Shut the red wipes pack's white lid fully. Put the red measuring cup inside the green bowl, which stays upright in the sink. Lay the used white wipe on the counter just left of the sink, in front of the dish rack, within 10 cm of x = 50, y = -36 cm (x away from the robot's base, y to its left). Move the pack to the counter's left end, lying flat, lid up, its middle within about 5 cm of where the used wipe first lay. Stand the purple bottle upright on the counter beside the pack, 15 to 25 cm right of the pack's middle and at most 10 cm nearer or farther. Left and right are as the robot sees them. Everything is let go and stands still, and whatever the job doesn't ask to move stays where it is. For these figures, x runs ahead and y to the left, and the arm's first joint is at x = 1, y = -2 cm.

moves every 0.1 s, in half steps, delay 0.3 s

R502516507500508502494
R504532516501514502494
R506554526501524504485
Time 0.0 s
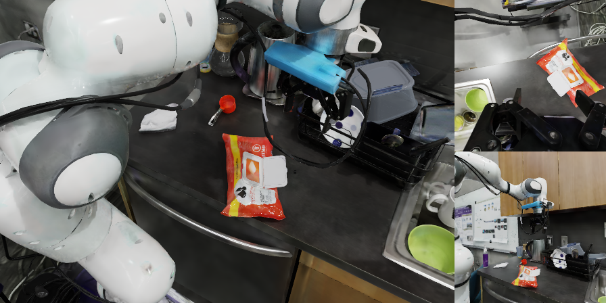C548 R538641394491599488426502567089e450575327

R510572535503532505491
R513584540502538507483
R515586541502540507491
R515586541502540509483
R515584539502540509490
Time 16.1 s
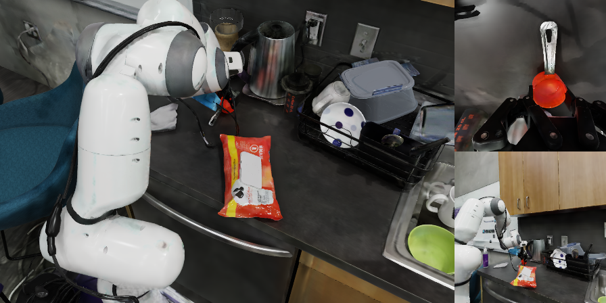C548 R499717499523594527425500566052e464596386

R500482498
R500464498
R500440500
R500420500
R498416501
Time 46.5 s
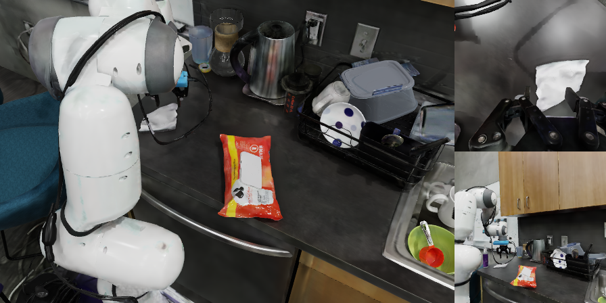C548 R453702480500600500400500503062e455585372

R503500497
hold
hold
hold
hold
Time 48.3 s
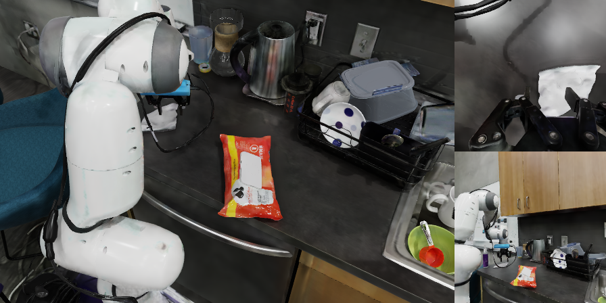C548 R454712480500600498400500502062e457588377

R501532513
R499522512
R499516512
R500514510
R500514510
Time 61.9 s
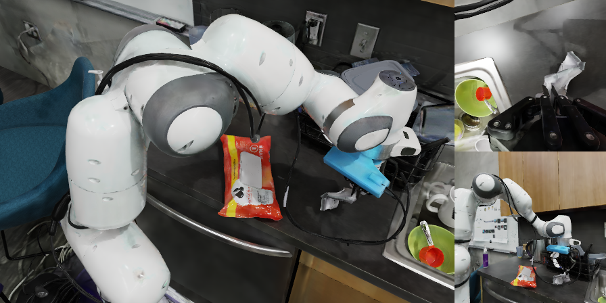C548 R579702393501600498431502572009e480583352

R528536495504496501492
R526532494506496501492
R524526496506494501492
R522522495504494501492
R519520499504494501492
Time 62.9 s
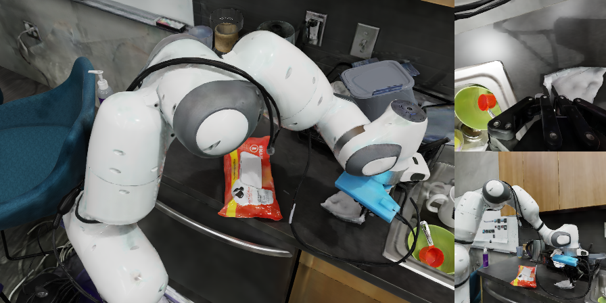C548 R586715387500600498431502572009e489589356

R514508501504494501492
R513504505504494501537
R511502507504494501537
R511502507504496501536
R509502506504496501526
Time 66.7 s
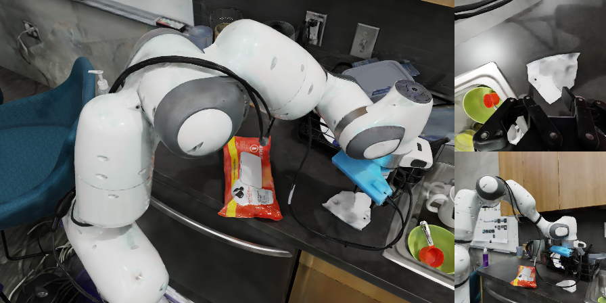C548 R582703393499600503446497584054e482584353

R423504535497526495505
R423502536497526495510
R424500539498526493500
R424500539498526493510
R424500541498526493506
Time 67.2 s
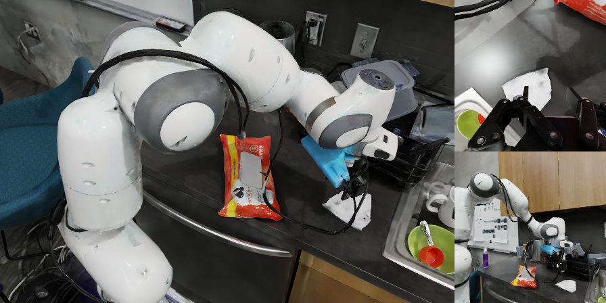C548 R566704401497600501461498592066e475581351

R424502541499526496509
R429502538499524496505
R452500525500518494500
R460500521500516494505
R467500518500514494505
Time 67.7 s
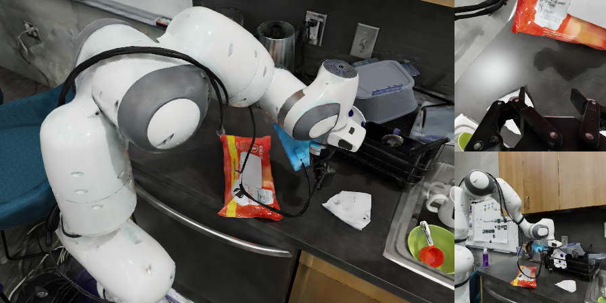C548 R551704410497600500477499597079e469579349

R467500518500514494500
R470500519500512494500
R482500514499508496500
R487500511499506496500
R489500510499506496500
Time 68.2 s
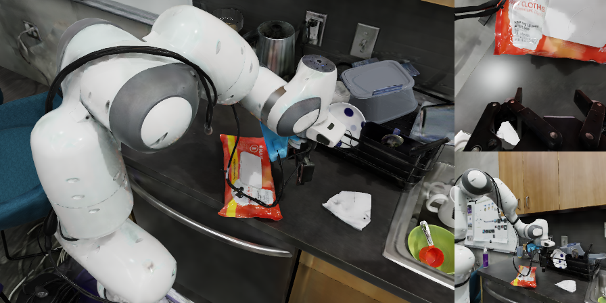C548 R542704414498600501487499599086e466578348

R487502509499506496500
R487502511499506496500
R486500513500506494500
R486500513500506494500
R492500508500504494500
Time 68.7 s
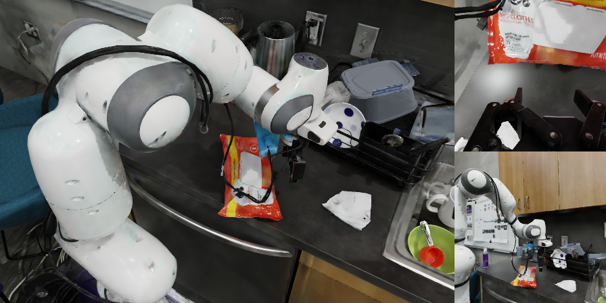C548 R539705416497600501491499600086e465577347

R497500505
hold
R504500501
R504500501
hold
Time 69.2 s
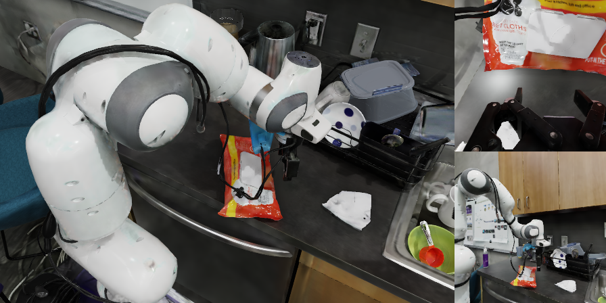C548 R536705418498600500494499600086e464577347

hold
hold
R504500499
R504500499
hold
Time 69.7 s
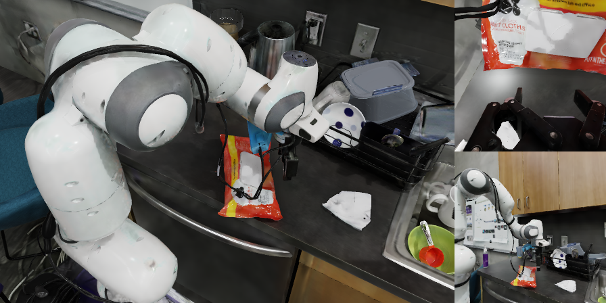C548 R536705418500600500494500600086e464577347

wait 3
R500522500
R500544500
R500572500
R500592500
R500598502
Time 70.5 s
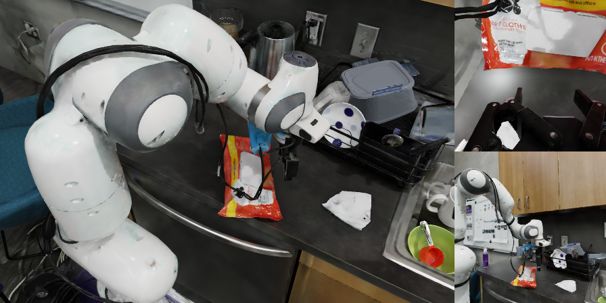C548 R536705418501600501494499600086e464577347

R499594504
R490572506
R482552508
R472530505501504504500
R463518501501510504500
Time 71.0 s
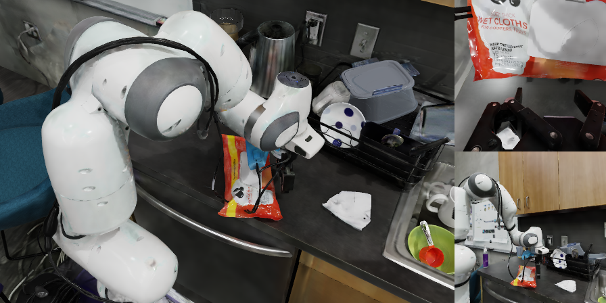C548 R536718417502600500494500600086e468579353

R446510495501524502500
R431506489501538502500
R411502484501546502500
R400498481501552502500
R395496484501554502500
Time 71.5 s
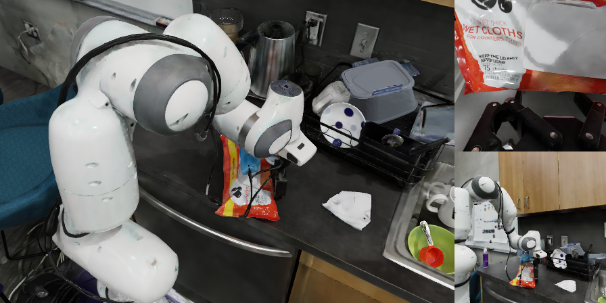C548 R531723417501600499500501600086e469580355

R391494489501554502500
R394494496502554500500
R394494503502554500500
R399496510502556500500
R401496517500556500500
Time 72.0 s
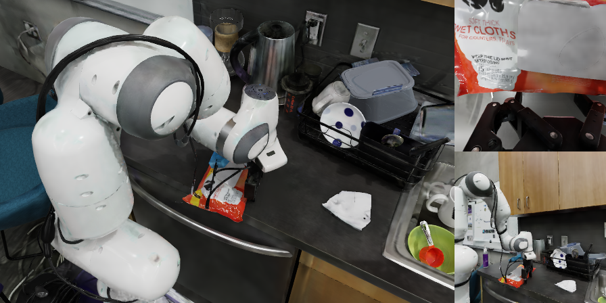C548 R516724415500600500533500595086e463578350

R405496524500556500500
R410496529500556500500
R415496536500556500500
R418496541502556500500
R423496551502550500500
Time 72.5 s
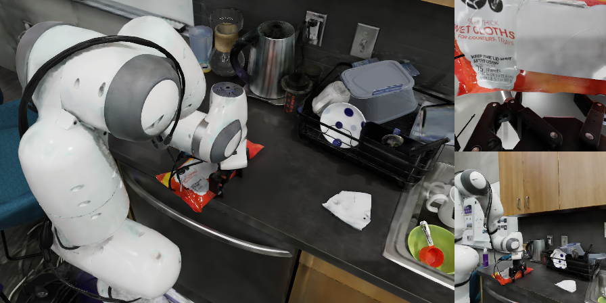C548 R499724417500600500563500577086e458576347

R430496559502544500500
R444496577501522502500
R455496592500502502500
R462502604500488502500
R463506608497482503500
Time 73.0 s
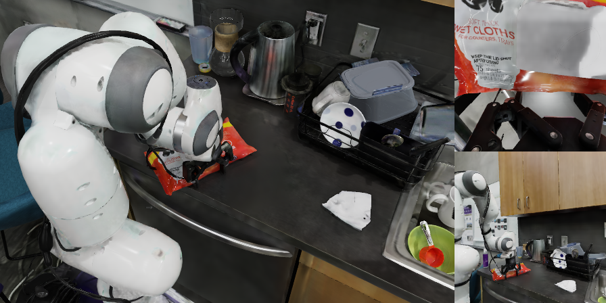C548 R485723424501600500584499555086e456576348

R460512610495480503500
R458514609493476504500
R455514606493474504500
R451516605493472504500
R448516602495472505500
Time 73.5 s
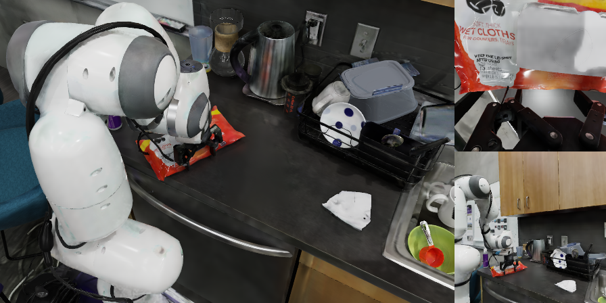C548 R478722439502600503580497560086e456578355

R446516600495472505500
R458516576495478505500
R460516568493478504500
R462516561493480504500
R463516557493480502500
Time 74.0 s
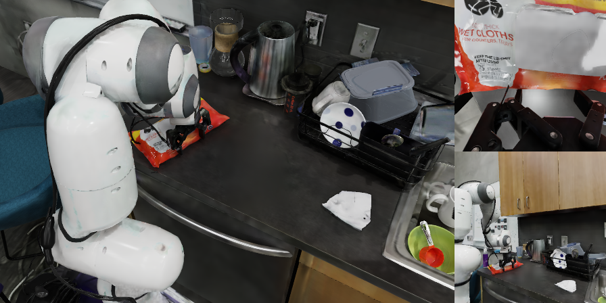C548 R470721455502600503571497571086e457581364

R465516551495484505500
R466516545495486505500
R470516538495486505500
R473516534495488505500
R473514533495488505500
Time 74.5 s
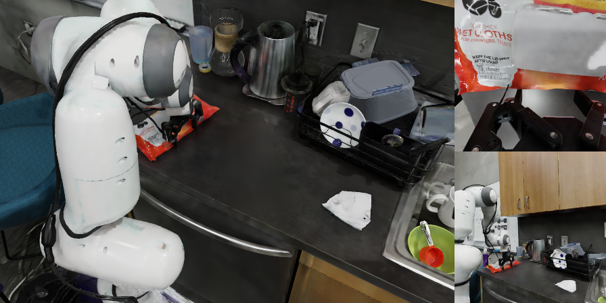C548 R466722463502600502564497577086e457584370

R474514531495488505500
R472514530495488505500
R472516528495490505500
R476516523495492505500
R481516520493492504500
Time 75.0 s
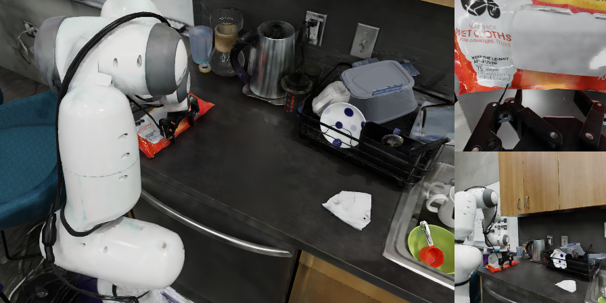C548 R463722467502600503561497580086e457585372

R484516515493494504500
R484514513495494505500
R484514513495494505500
R484514513495494505500
R487514511495496505500
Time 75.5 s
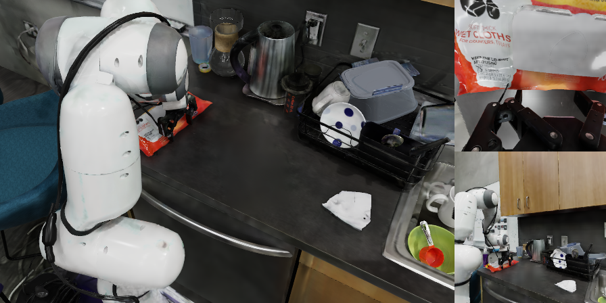C548 R462722469502600502559497581086e457586374

R489512510
R493510504
R498506501
hold
R502494499
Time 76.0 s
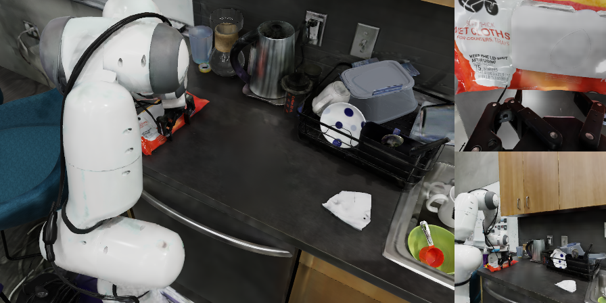C548 R460723470501600500557499582086e457587376

R503492497
R503492497
R503492497
R503492497
R503492497
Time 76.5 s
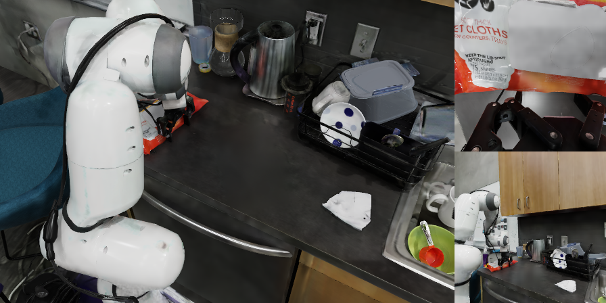C548 R460725471500600499557501582086e457588377

R503492497
R503492497
R501496494
R501498494
R500502492
R500502492
R500502492
R501502494
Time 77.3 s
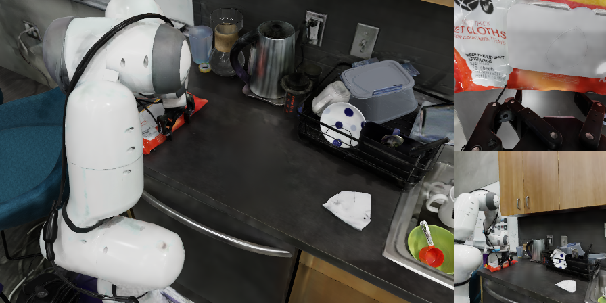C548 R460723471500600500557500582086e457588377

R501500494
hold
hold
hold
hold
hold
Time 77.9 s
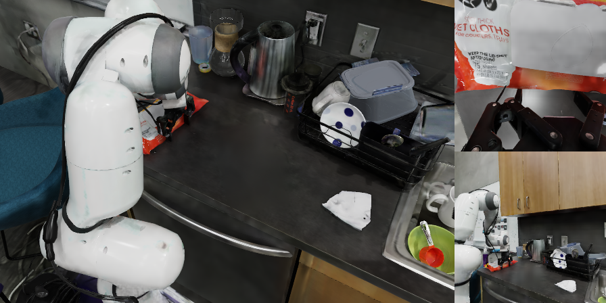C548 R460724470500600499557500582086e457587376

hold
R512486493
R524468485
R524442485500496500500
R520422486500494500500
R502410492502490500500
R484406496502490500500
R467412502502488500493
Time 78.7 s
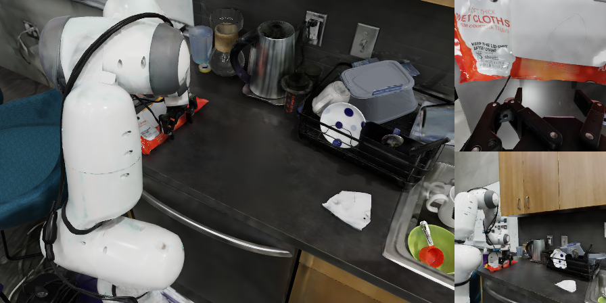C548 R462719469500600499557500582086e457586373

R453418505500488500493
R446424511500488500488
R442426517500488502494
R441426520500490502489
R441426522500490502494
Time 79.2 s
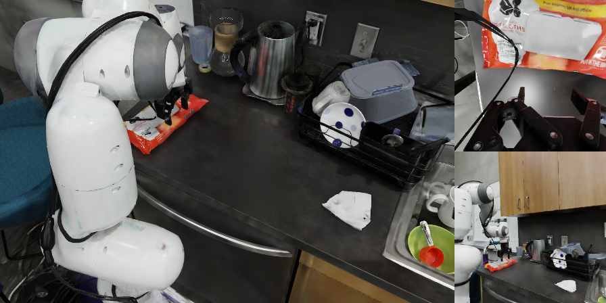C548 R460703468501600500553499585078e454581363

R440426524500490502490
R438428524500490502495
R436430525500490502493
R436430525500490502500
R434432525500490502494
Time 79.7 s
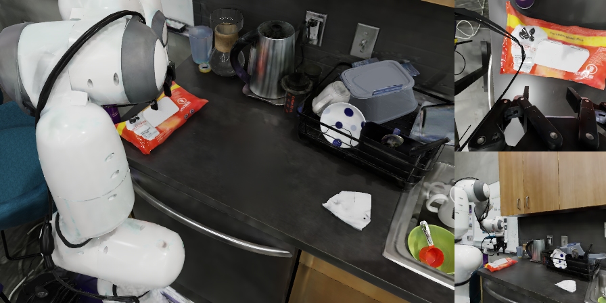C548 R449689469501600500548500588063e451579358

R432434524500490502500
R428436525500492502500
R426438525500492502500
R423444528500492502500
R420448530500492502500
